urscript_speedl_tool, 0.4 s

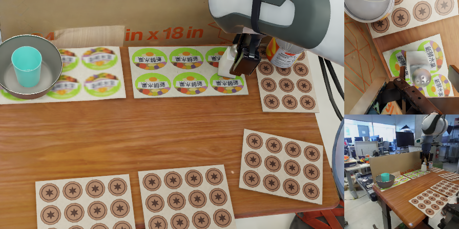R 272 794 528, -1 100 -2, -16 -2 -99, 63. Camera 861, 17 88 44, 98 -19 0

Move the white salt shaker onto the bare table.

speedl(in_tool([0.000, 0.000, 0.026, 0.00, 0.00, 0.00]), a=5)
rq_move(70)
